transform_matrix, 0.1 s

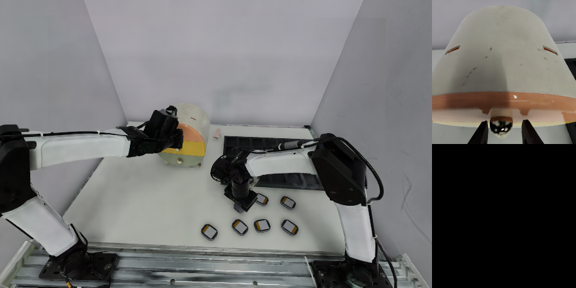R 226 -94 24, 12 -12 -99, 67 74 -1, 57. L 398 166 214, 86 -9 -51, -11 -99 -1, 37. Camera -174 2 672, 75 1 -66, 2 -100 2
right matrix: -0.735 0.668 0.119 0.226 0.658 0.744 -0.116 -0.094 -0.166 -0.007 -0.986 0.024; gripper: 0.057
left matrix: 0.504 -0.111 0.857 0.398 -0.061 -0.994 -0.093 0.166 0.862 -0.006 -0.508 0.214; gripper: 0.037

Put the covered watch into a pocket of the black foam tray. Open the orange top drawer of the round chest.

right matrix: -0.734 0.668 0.119 0.226 0.658 0.744 -0.116 -0.094 -0.166 -0.007 -0.986 0.025; gripper: 0.037
left matrix: 0.504 -0.113 0.856 0.397 -0.063 -0.994 -0.094 0.168 0.861 -0.006 -0.508 0.213; gripper: 0.017
